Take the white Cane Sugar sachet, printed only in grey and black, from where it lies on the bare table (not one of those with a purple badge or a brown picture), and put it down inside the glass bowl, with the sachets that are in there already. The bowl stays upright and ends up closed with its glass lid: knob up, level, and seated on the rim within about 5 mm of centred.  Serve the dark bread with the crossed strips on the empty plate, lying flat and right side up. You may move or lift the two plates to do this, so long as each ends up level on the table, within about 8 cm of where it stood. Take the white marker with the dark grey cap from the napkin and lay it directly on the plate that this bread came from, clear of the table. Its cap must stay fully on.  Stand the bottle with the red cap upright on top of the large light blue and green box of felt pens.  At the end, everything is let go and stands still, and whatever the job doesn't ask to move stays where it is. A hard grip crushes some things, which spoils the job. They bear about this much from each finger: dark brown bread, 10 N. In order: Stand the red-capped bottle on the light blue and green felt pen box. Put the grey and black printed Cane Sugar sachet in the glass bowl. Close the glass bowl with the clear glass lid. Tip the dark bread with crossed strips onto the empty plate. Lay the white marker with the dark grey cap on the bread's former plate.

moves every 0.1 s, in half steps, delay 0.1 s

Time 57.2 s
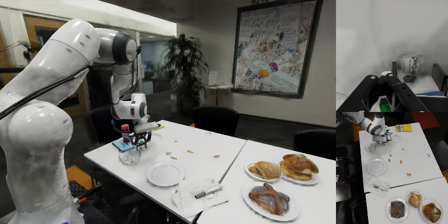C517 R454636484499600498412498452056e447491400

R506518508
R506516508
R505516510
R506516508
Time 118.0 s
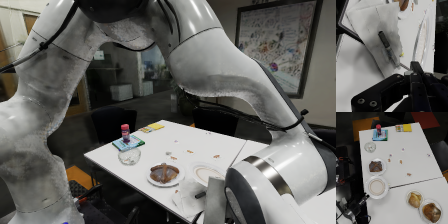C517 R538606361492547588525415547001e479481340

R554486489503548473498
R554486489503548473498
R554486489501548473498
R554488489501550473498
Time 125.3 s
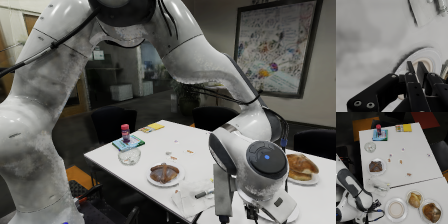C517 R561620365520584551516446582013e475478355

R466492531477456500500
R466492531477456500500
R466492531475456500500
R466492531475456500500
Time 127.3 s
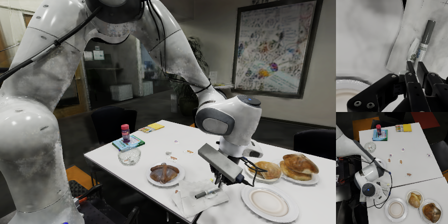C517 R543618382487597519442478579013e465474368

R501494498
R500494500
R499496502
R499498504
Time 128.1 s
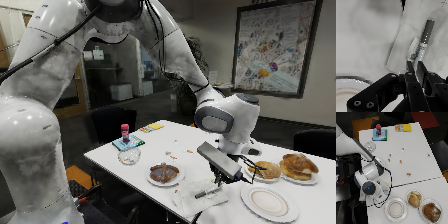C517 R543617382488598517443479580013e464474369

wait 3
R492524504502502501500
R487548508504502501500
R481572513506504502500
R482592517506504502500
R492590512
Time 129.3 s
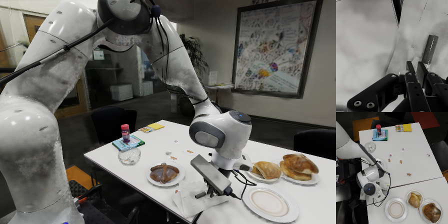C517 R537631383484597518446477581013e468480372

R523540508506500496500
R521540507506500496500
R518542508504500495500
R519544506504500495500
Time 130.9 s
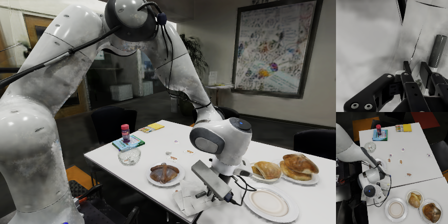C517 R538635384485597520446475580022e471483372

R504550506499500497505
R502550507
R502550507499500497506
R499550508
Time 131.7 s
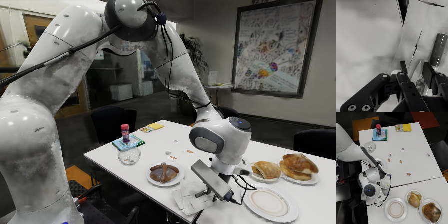C517 R538635385486597520446475580031e471483372

R497550508
R497550508
R497550508
R497550508
R497558509497500497500
R494562511493500496500
R494566511493500496500
R492566512489500494500
R487566513487502494500
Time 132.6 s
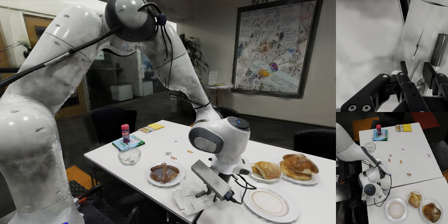C517 R539636385488597519445477580031e471483373

R485566512489502496506
R483566511492502499506
R480564510493500502508
R478564509
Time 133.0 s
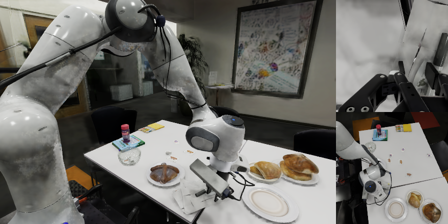C517 R540636386491598516444482581037e470483374

R478564509495502502506
R475562511
R475562512496502505507
R474562514
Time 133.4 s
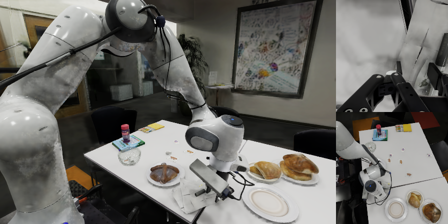C517 R540636386492598516444483581044e470483375

R472562514496500505506
R474560514
R475560512
R476560509
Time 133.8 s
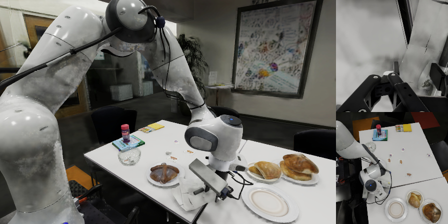C517 R539636387492598515444483581050e470483375

R500500500500500500500
R500500500
hold
hold
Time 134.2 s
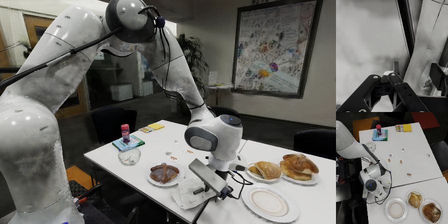C517 R539636387492598515444483581050e470483375

hold
R500480500
R497458501
R477448511492508497479
R452444522485518495479
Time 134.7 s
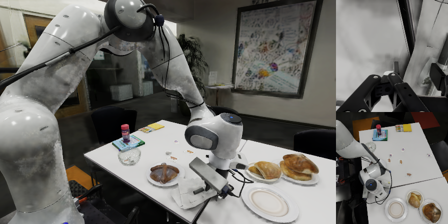C517 R540634387493599515444484581049e468482375

R433460530479522493483
R428476532476522490493
R437490525478520490500
R459498509484514492500
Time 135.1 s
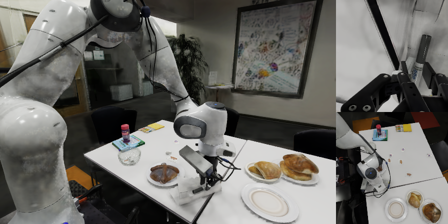C517 R532628392496600506452493587030e459476378

R480510497492510493500
R498516489496506494500
R505520487497506497500
R507524492
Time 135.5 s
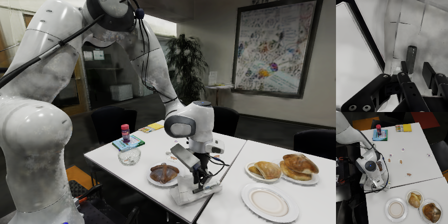C517 R527629393498600501456499590030e455476381

R510528495
R511530498
R511532499
R512534502
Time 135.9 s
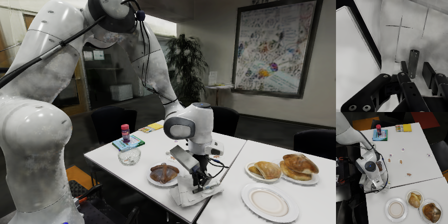C517 R526631392498600500456500590030e455476382

R514530503
R516524503
R518520504
R519516506
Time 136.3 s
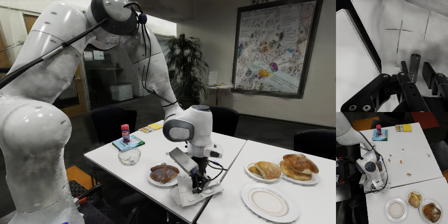C517 R525633392498600499457500590030e456478383

R519516506
R516514503
R510512501
R506508500
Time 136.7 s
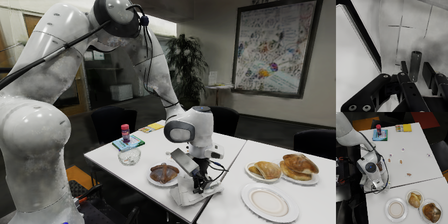C517 R527634393499600500458500591030e457479383

hold
hold
hold
R496498501
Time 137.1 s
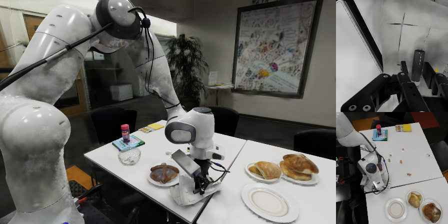C517 R528635393500600500457500591030e458480384

R496498501
R496498501
hold
hold
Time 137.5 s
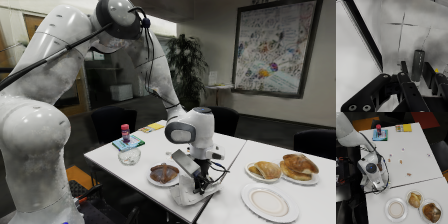C517 R528635393500600500457500590030e458480384

hold
hold
hold
hold
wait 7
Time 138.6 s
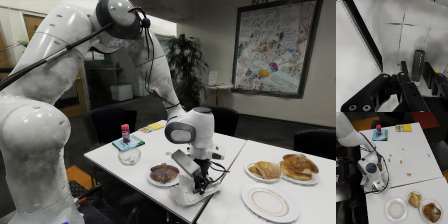C517 R528635393500600500457500590030e458480384

hold
hold
hold
hold
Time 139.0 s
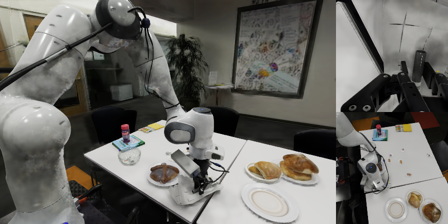C517 R527635393499600500457500590030e458480384

hold
R504498499
R504498499
hold
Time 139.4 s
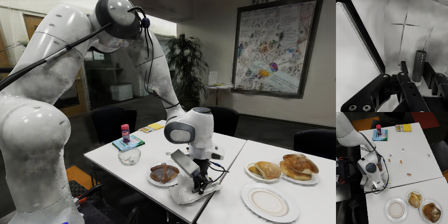C517 R527635393499600500457500590030e458480384

hold
hold
hold
hold
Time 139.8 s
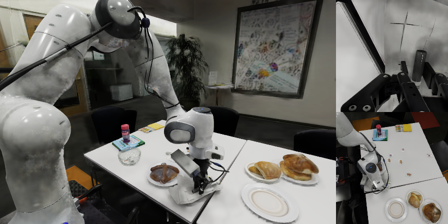C517 R527635393499600500457500590030e458480384

hold
hold
hold
hold
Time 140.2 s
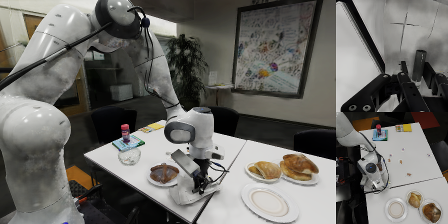C517 R528635393499600500457500590030e458480384

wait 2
R500500500500500500470
R500500500500500500470
R500500500500500500473
R500500500500500500484
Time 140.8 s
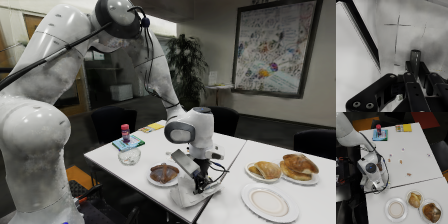C517 R528635393499600500457500590015e458480384

R500500500500500500486
R500500500500500500486
R500500500500500500486
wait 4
R501496492
R499492485
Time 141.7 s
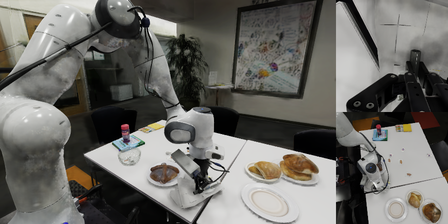C517 R528635393499600500457500590014e458480384

R499492485
R496494480
R494496479
R493496477500500500490
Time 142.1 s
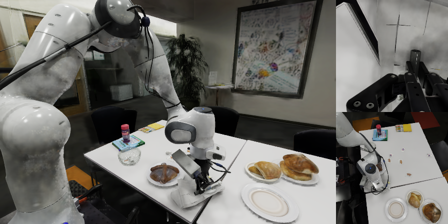C517 R528634391500600500459500591014e458479383

R494496475
R494496475
R493496477500500500490
R493496483
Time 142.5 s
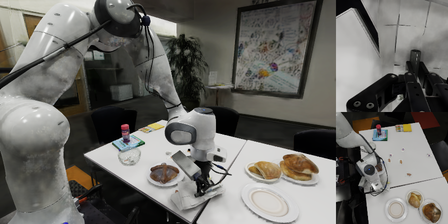C517 R528634388500600500460500592014e459479382

R493496489
R494496494
R493496496
R495496496
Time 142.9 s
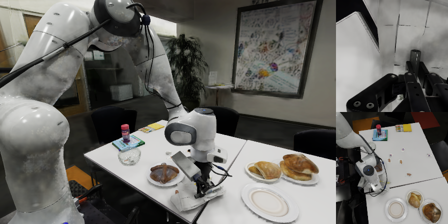C517 R528634387499600499461500592014e459479381

R497498497
hold
hold
hold
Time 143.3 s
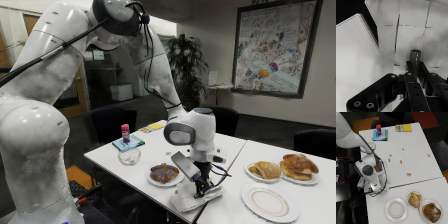C517 R527634386499600500460500592014e458478381

hold
hold
R502500501500500500514
R502500501500500500509
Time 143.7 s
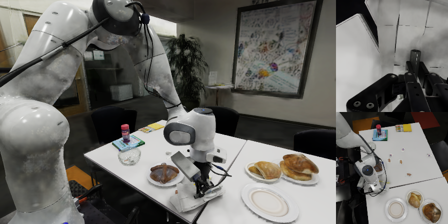C517 R527634386500600500460500592014e458478381

R502500501500500500509
hold
hold
hold
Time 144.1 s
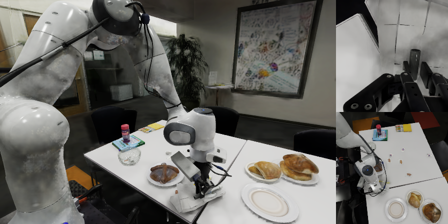C517 R527634386500600500460500592023e458477381

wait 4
R500478500500496500500
R500454500501494498500
R494452500499478497480
R482458498499462497480
R470474496496450499483
R468488489497446497493
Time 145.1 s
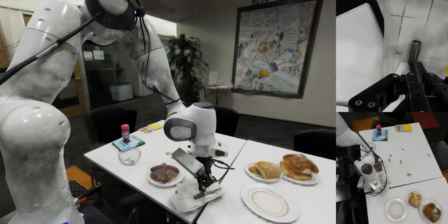C517 R529628386502600500450501587006e456474378

R470496490495444496500
R472500490496444494500
R475500492496442494500
R477498492496442494497
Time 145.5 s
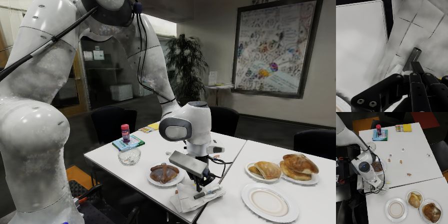C517 R526627385505600500429504570003e455472376

R477498492498442495497
R477496492498444495500
R477496492498444495500
R479496493498442495500
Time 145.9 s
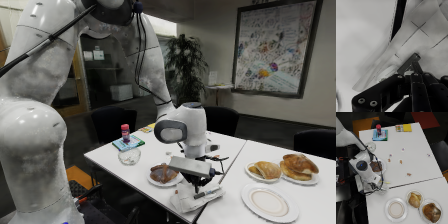C517 R524628384508600500412507547000e456471373

R479498493498442493500
R477498492498442493500
R477498492498442495500
R477498494498442495500
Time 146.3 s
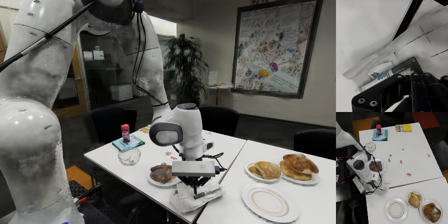C517 R522628383511599501403511520000e457470370

R477496494498444495500
R477496494498444495500
R477498494498442495500
R476498496498442495500
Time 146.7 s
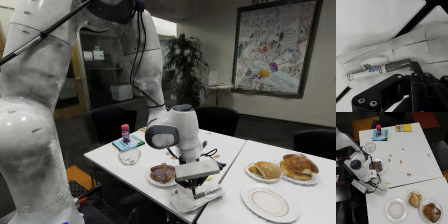C517 R520628382514599503401514492000e459469365

R476498496498446495500
R478498497498448495500
R482498498499464497500
R485498499499478497500
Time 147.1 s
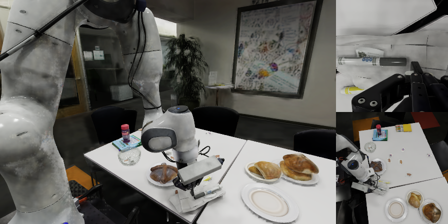C517 R519628381515599506407517467000e461469361

R487498502500488500500
R488498504500494500500
R488498504
R488498504
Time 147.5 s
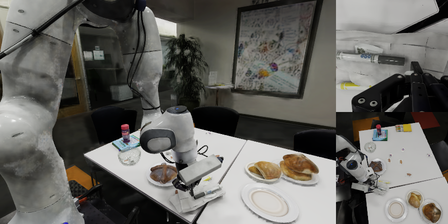C517 R518628381516599506409517461000e461468360

R490500503
R493500502
hold
hold
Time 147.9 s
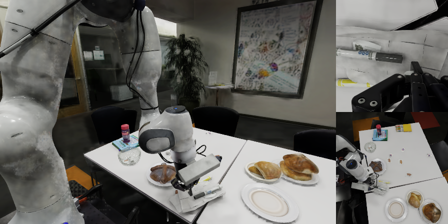C517 R517628381516599507410517459000e460468359

hold
hold
hold
hold
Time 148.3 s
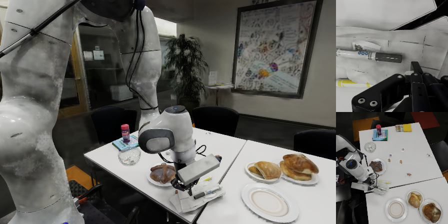C517 R517628382516599507410517460000e460468359

hold
R503516497499500502500
R507534492
R507544492499500504500
R508554494
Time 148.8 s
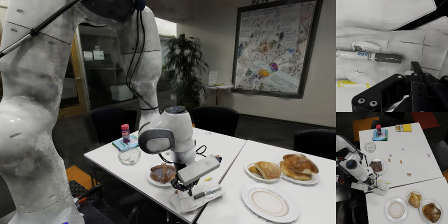C517 R517628381515599507410517460000e461468359

R509554499
R511550504
R511546506
R511544504
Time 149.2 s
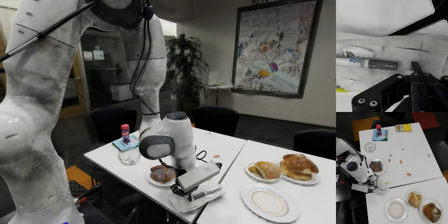C517 R516633380514599506409515460000e466472359

R509542503
R509542503
R508536503
R508532503
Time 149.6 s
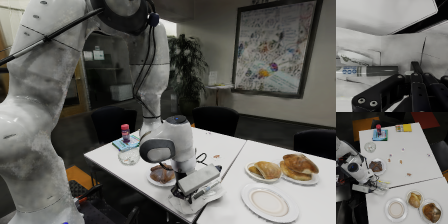C517 R517636380515599506410516460000e468474360

R508530503499500502514
R509530503
R509532503
R508536503499500504494
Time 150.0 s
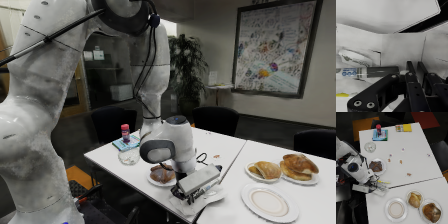C517 R517636380516599507410517460013e469474360

R508538503
R508540503
R506544502499500504507
R506546502499500504507
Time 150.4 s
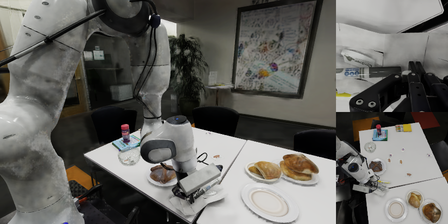C517 R518636381516598507410517460007e469474360

R508548503499500504509
R509550503
R509552503498500506506
R508552503
